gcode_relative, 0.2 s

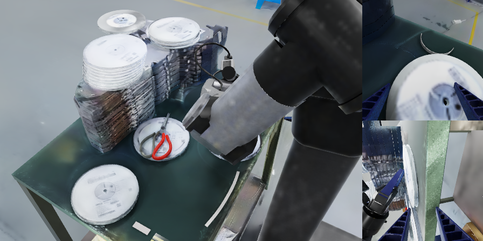R 74 -245 10, 95 14 -28, -28 -4 -96, 41. L 266 -231 23, 21 -78 -59, -91 -38 18, 101. Camera -21 601 733, 37 -61 -70, -86 -51 -1

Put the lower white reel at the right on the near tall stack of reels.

T1 G91 G1 X5.9 Y1.3 Z0.3 A0.0 B0.0 C0.0 S41.9
T2 G91 G1 X0.2 Y-9.6 Z1.6 A-2.7 B1.2 C-3.3 S100.5
